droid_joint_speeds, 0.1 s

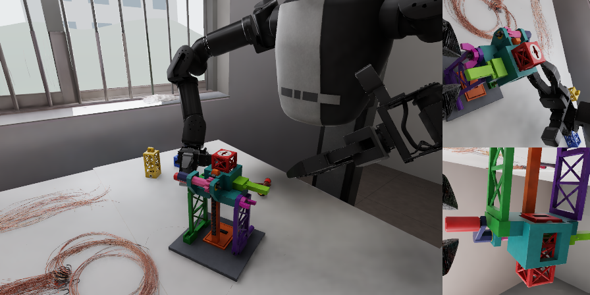R joints 116 -130 -50 -91 28 18 -70, 415 -110 153, 58 79 20, -23 -8 97, 33. L joints -25 104 -61 -141 33 -5 -10, 304 156 231, 36 -74 -57, -92 -18 -35, 30. Camera 712 435 479, -57 -73 -38, -79 61 1

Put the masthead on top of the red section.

[-0.71, 0.42, 0.49, -0.54, 0.68, -0.37, 1.06, 0.63, 0.00, 0.00, 0.00, 0.00, 0.00, 0.00, 0.00, 0.67]
